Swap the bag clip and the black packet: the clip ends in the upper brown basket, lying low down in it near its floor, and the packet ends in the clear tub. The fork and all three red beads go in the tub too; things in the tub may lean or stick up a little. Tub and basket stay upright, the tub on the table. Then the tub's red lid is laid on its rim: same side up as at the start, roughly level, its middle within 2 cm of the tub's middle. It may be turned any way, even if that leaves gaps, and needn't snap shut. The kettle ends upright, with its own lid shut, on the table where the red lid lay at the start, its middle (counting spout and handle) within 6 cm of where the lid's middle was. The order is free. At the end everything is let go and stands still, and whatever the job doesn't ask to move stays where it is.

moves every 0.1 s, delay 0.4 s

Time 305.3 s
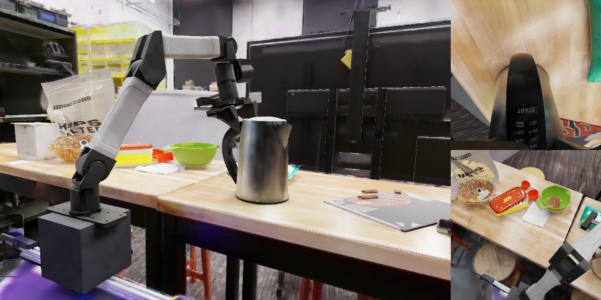C508 R518515470527595483571492570071

R499504505
R501503503
R501502502
R501502501
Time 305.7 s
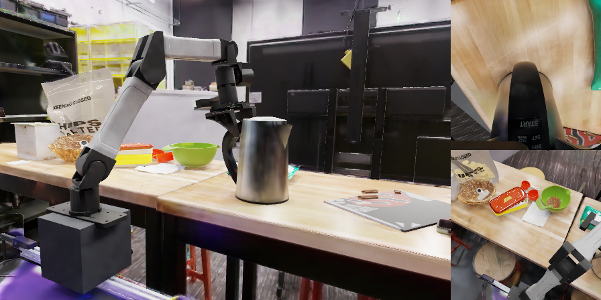C508 R516518471523596485571494570071

R501502500
R501502500
hold
hold
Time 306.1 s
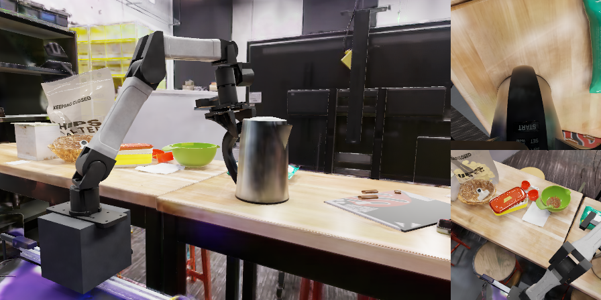C508 R516518472523597487572493570071

hold
hold
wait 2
R501492503501500497500
R501483506503500494500
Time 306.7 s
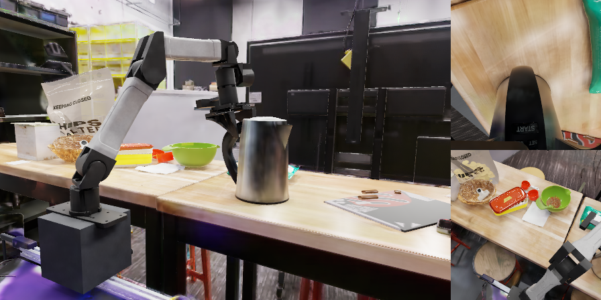C508 R516519472522597487572493569071

R500470509505500490500
R501457511507500486500
R498443512509500483500
R496429512512500479500
R494429508512500480500
R494433504511500481500
R496450501508500486500
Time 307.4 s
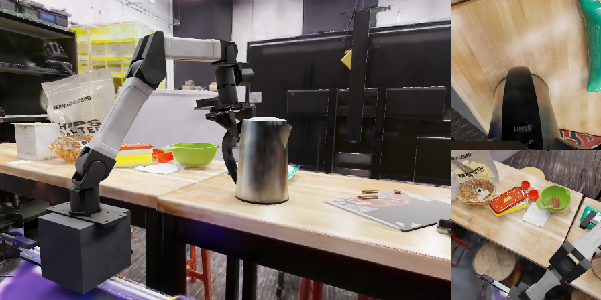C508 R516518473525596488572490569071

R497465500505500490500
R498475499503500493500
R498476499503500493500
R498476500503500493500
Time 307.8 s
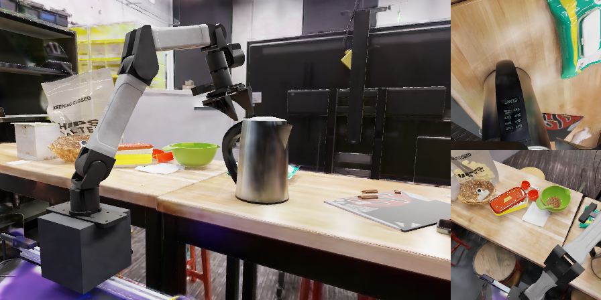C508 R515504476538592496569474567071

R498476500503500493500
R498478500503500494500
R497482499503500496500
R498489498
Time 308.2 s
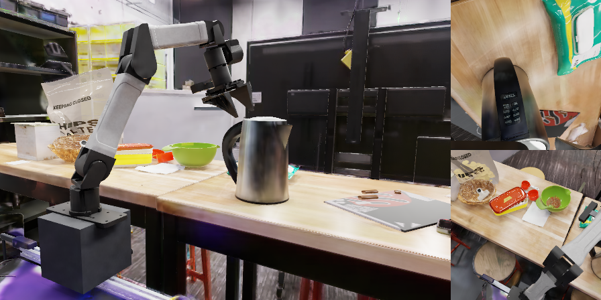C508 R515503476540592497569473567071

R499498499
R499504499
R499506499
R499505499
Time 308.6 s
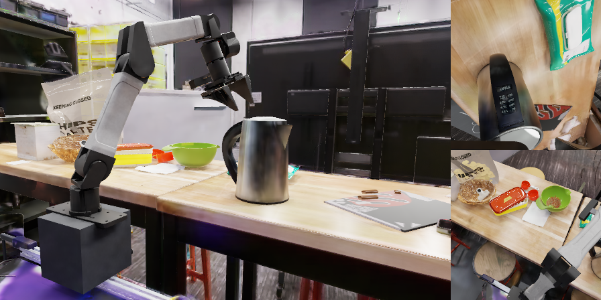C508 R514497476545589500567466566071

R499505499
R499505499
R499505499
R499505499
R499505499
R499505499
R499505500
R499505500
R500504500
R500504500
R500504500
R501504501
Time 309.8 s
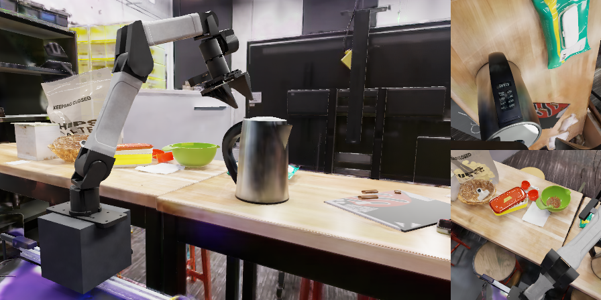C508 R514496476546589500567465566071

R501503501
R501503501
R501503501
hold
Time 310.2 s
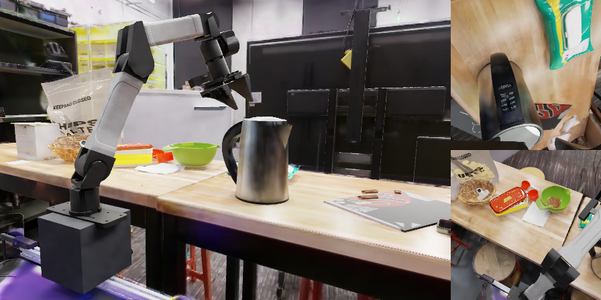C508 R514497476545590499567467566071

done
